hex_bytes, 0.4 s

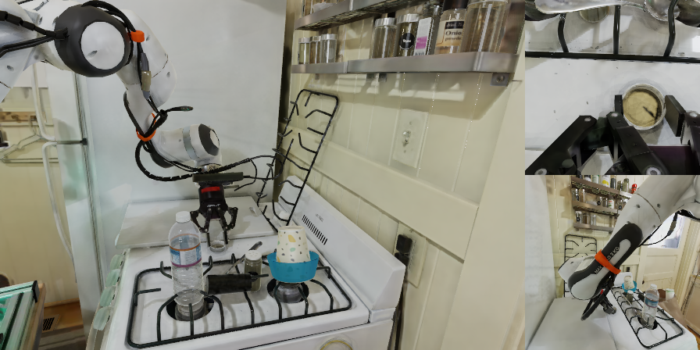R -101 441 747, 21 77 -60, -95 1 -32, 42. Camera 486, 2 31 95, 100 -5 0

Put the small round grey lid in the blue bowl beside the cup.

A5E5F05227FB558829F86
